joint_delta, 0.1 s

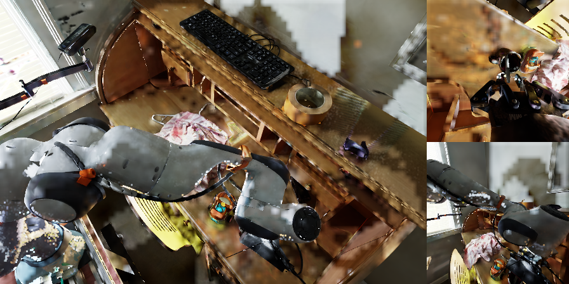R joints -21 39 -22 -87 36 113 -76, 575 -354 126, 11 32 -94, -33 90 27, 37. Camera 293 -465 978, 35 44 -83, 79 -62 0

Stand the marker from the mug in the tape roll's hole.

R498503509488514524476499
